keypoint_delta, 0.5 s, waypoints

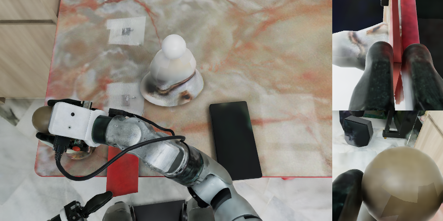R -216 486 160, -95 22 24, 20 -19 96, 51. L -143 705 42, 85 3 52, -1 100 -4, 4. Camera 1041, -1 94 34, 100 1 0

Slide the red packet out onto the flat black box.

R504514496495505474505495526 L570474520501488501499496499
